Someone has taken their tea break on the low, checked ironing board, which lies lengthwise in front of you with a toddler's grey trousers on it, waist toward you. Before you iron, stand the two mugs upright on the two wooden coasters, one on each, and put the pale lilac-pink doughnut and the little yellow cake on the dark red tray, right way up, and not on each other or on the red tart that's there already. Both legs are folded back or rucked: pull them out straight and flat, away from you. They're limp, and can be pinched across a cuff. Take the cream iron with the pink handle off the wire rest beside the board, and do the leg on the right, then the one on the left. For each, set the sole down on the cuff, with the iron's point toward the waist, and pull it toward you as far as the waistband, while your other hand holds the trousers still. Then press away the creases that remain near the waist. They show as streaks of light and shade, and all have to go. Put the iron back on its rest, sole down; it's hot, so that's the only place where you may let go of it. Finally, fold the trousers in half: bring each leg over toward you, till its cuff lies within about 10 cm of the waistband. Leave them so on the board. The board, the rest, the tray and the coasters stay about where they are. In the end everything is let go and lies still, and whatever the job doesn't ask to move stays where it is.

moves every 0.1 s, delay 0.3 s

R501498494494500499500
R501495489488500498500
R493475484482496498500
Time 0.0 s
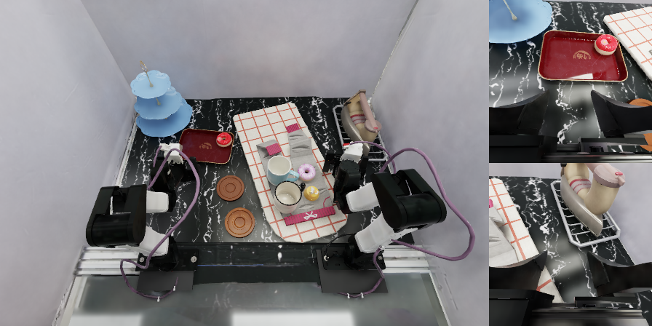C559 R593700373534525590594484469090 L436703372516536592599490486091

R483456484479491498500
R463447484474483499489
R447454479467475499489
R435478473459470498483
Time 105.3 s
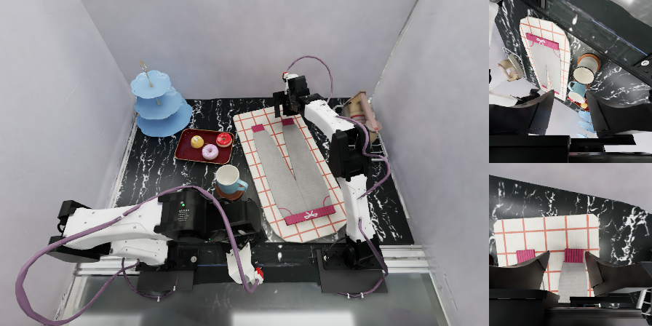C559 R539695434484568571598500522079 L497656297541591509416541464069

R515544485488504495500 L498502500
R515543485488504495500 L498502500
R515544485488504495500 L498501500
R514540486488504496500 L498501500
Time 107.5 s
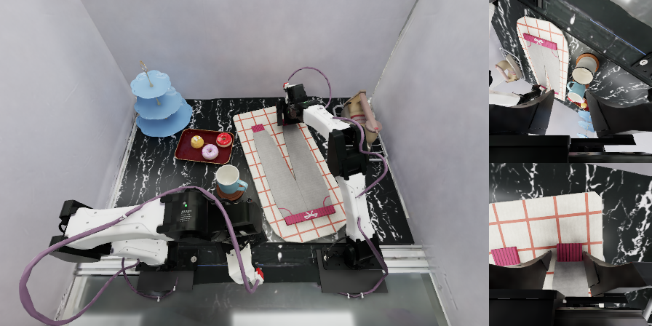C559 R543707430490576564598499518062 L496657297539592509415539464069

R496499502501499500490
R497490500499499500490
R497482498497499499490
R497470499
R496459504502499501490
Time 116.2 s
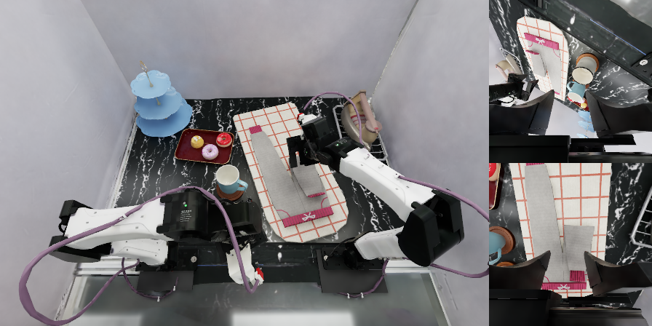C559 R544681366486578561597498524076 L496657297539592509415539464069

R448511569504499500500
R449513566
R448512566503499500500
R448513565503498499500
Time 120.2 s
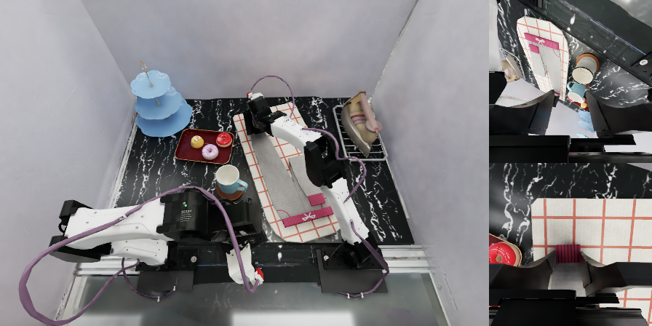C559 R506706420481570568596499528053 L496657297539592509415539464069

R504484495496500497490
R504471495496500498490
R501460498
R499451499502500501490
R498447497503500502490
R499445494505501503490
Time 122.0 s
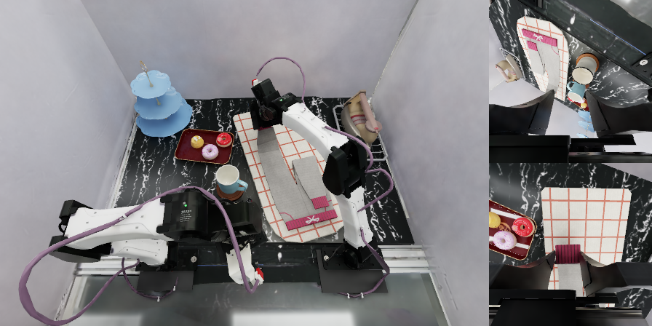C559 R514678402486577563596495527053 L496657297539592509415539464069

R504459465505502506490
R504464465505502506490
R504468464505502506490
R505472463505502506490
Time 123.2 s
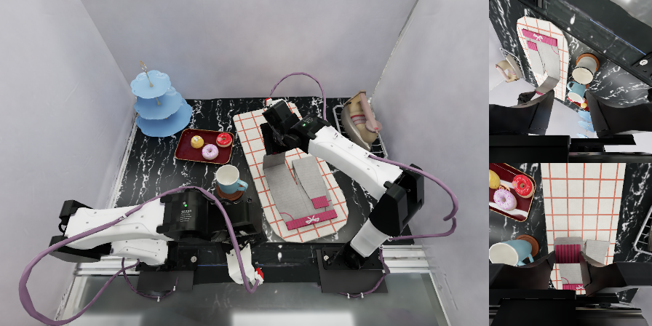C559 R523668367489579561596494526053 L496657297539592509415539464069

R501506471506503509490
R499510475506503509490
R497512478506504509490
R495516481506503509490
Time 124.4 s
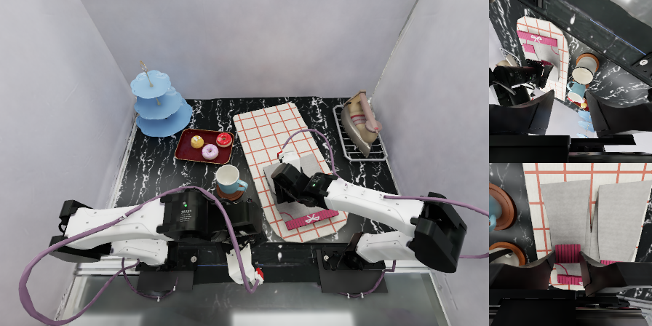C559 R532695338490580559597494525053 L496657297539592509415539464069

R496510496
R497508494
R498508493497499500490
R498508493497499499490
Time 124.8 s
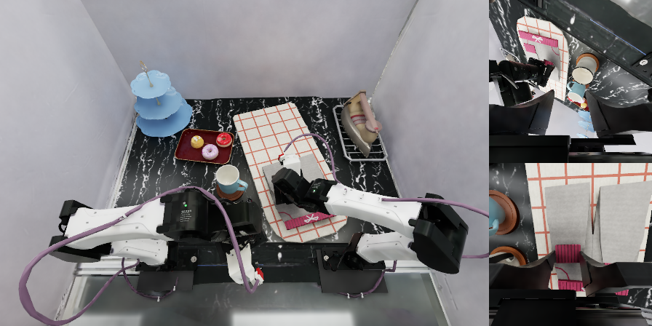C559 R531697339487576564597497523053 L496657297539592509415539464069

R499508493497498499490
R499507493497498499490
R500506493497498499490
R500505494497498499490
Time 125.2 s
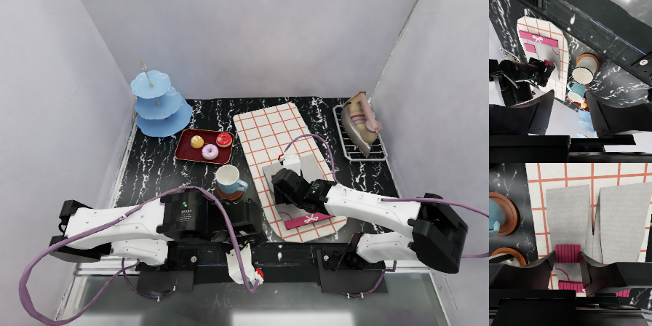C559 R531697339487575565597497522053 L496657297539592509415539464069

R500504495497498499490
R500502496497498500490
R499501496
R499501497
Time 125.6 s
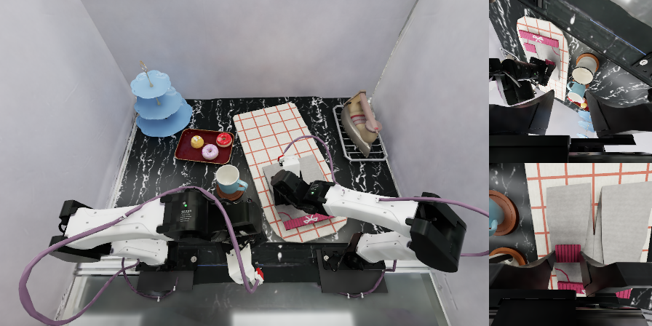C559 R531698338488576564597497522053 L496657297539592509415539464069

R499500497
hold
hold
R500500499499499500524
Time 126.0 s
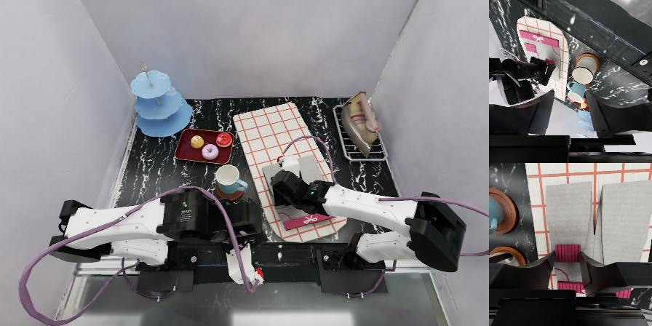C559 R530698338487576564597497523053 L496657297539592509415539464069

R500500499499500500524
R501497503502501500520
R496487514508503503500
R499473514508504501500
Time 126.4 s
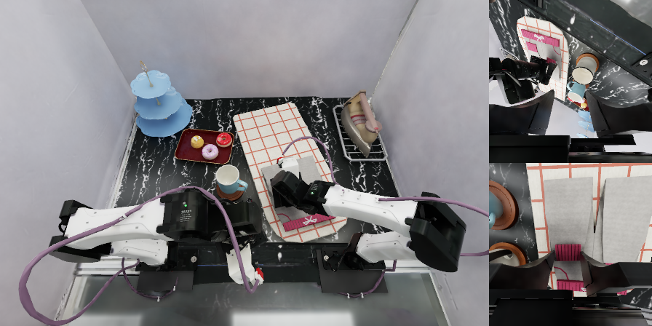C559 R531701335486580558597498526065 L496657297539592509415539464069

R504463510506504499500
R503438512506503500505
R502419515507502501505
R511417531507500501508
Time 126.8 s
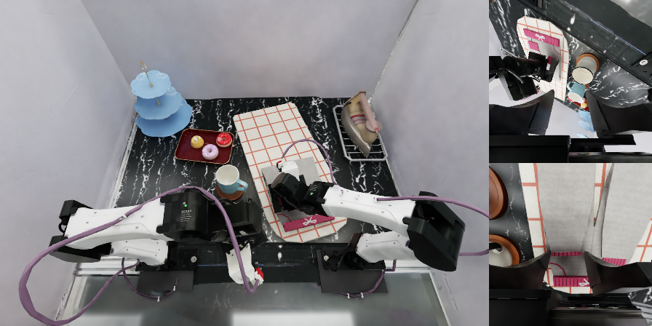C559 R532702333488583555596496527075 L496657297539592509415539464069

R523426543505498501505
R537447552503500499508
R540460552502500498505
R530469542502500499505
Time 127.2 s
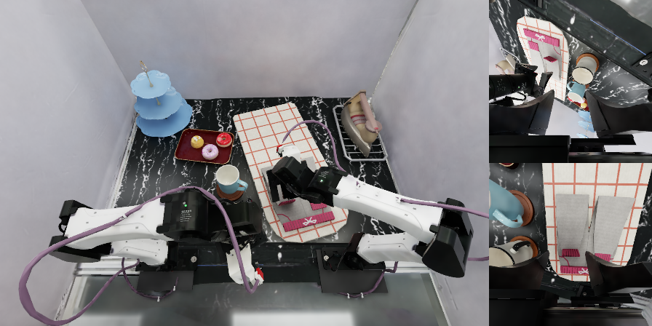C559 R530680338483579558596499528082 L496657297539592509415539464069

R522475536503501499500
R511483523
R505487514503500500500
R501489509504500501500
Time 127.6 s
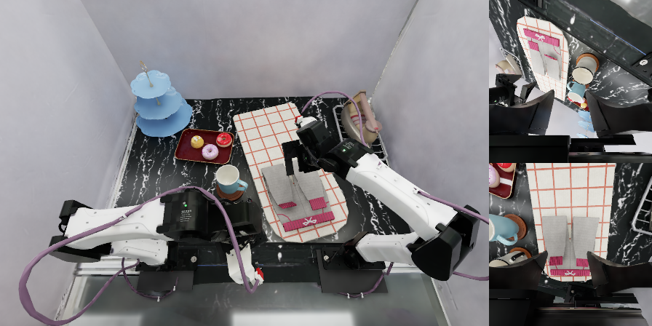C559 R542669352486579559597499524089 L496657297539592509415539464069

R501488509504501501500
R500488510504501502500
R501488510505502502500
R501489509504502502500
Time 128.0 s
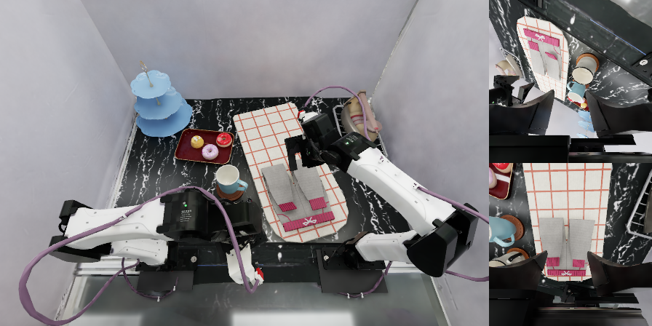C559 R544668354486580558597498526089 L496657297539592509415539464069

R501492507503502501500
R500494506503502501500
R500496505
R501499503
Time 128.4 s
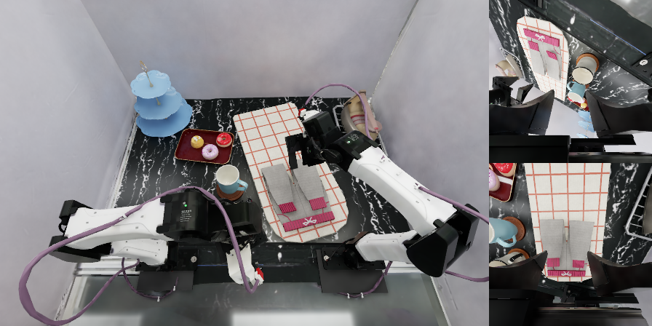C559 R544667356485579559597499526089 L496657297539592509415539464069

R501500503
R501500502
hold
hold
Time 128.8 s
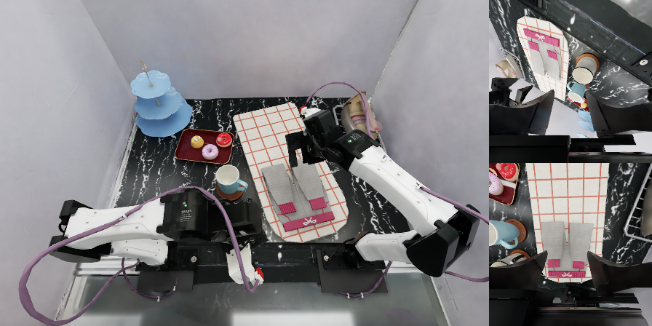C559 R544665356485578560597499525089 L496657297539592509415539464069

hold
hold
hold
hold
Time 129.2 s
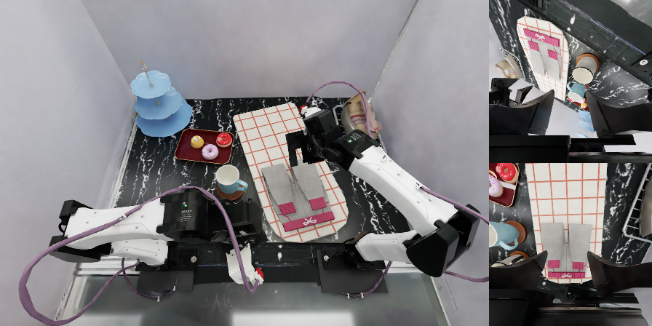C559 R544665357486578561597498525089 L496657297539592509415539464069

hold
hold
hold
hold
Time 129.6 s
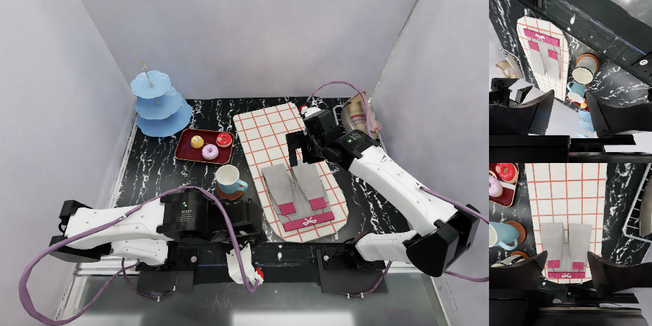C559 R544665357486578561597498525089 L496657297539592509415539464069

hold
hold
hold
hold
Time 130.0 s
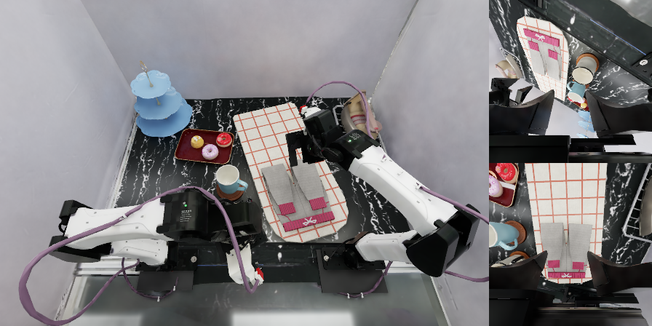C559 R544665357486578561597498525089 L496657297539592509415539464069

hold
hold
hold
hold
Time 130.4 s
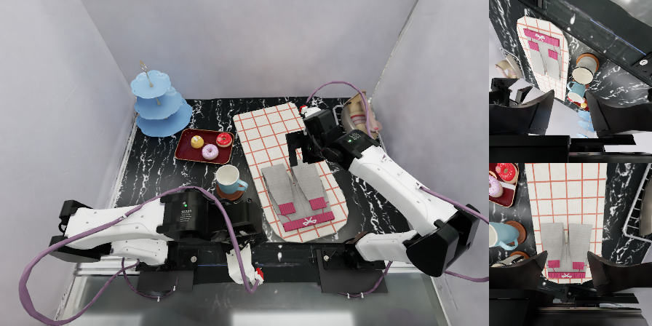C559 R544665357486578561597498524089 L496657297539592509415539464069

done
